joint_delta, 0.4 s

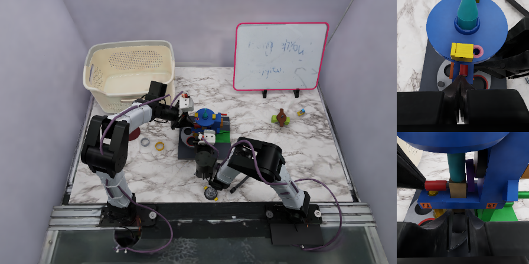R joints 67 128 48 77 68 3, 315 19 60, 100 -4 -3, -4 -100 -1, 20. L joints -18 103 65 -17 59 50, 341 68 109, 2 -90 -44, -100 -4 3, 0. Camera -168 55 940, 49 -1 -87, -1 -100 1

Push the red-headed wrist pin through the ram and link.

R500493500495500499495 L503490481511498494500
